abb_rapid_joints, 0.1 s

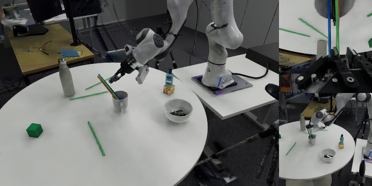R joints -1 20 5 -115 -75 150 107, 698 -14 202, 54 -45 -71, 65 76 0, 26. Camera 940 903 772, -33 -75 -57, -92 40 0
MoveAbsJ [-1.4,19.6,5.0,-115.3,-75.4,149.8,106.6], vmax, fine, tool0;
g_MoveTo 25.7;

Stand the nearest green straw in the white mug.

MoveAbsJ [-0.7,14.1,6.2,-119.3,-71.3,147.8,104.1], vmax, fine, tool0;
g_MoveTo 65.9;
